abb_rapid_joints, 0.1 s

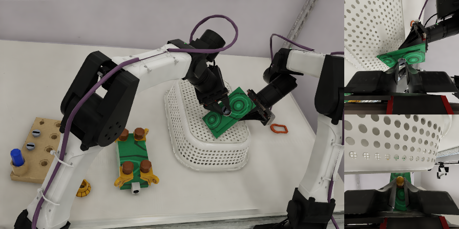R joints -6 119 90 -83 -42 57, 316 -201 120, -23 69 -69, -95 -31 0, 22. L joints -48 121 108 -34 18 -54, 306 -152 167, 20 -69 -70, -10 -72 69, 20. Camera -249 190 731, 66 -24 -71, -15 -97 19
T_ROB_R: MoveAbsJ [-6.5,119.4,89.7,-83.4,-41.7,56.6], vmax, fine, tool0;
T_ROB_R: g_MoveTo 21.9;
T_ROB_L: MoveAbsJ [-48.1,120.6,107.6,-34.4,17.8,-53.9], vmax, fine, tool0;
T_ROB_L: g_MoveTo 20.2;

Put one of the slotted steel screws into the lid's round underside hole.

T_ROB_R: MoveAbsJ [-6.0,119.0,89.9,-83.6,-41.9,57.2], vmax, fine, tool0;
T_ROB_R: g_MoveTo 0.0;
T_ROB_L: g_MoveTo 0.0;
